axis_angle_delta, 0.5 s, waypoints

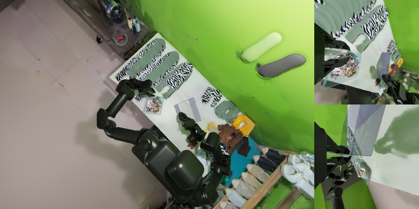R 290 180 140, 12 80 -59, -90 34 28, 3. L 251 453 94, 29 -62 -73, -77 -61 21, 22. Camera 134 285 1318, 6 7 -100, 72 -69 0

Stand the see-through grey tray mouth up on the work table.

right position: -3.7 1.6 -6.7; rotation: -0.48 -0.76 0.43 25.2; gripper: 0.0
left position: 0.0 0.0 -0.1; gripper: 2.0
